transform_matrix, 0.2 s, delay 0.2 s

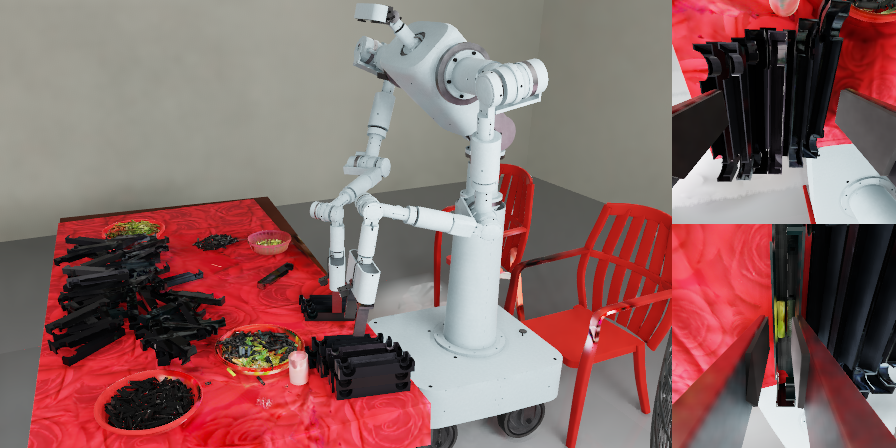R 310 28 48, 0 0 -100, -35 -94 0, 17. L 374 327 160, 14 -2 -99, -14 -99 0, 88. Camera 927 1671 964, -33 -88 -34, -94 35 0
right matrix: 0.937 -0.349 0.002 0.310 -0.349 -0.937 0.002 0.028 0.002 -0.002 -1.000 0.048; gripper: 0.017
left matrix: 0.981 -0.138 0.139 0.374 -0.137 -0.990 -0.018 0.327 0.140 -0.001 -0.990 0.160; gripper: 0.088

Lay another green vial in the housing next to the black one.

right matrix: 0.770 -0.635 -0.060 0.342 -0.636 -0.771 -0.008 -0.053 -0.041 0.044 -0.998 0.122; gripper: 0.016
left gripper: 0.087
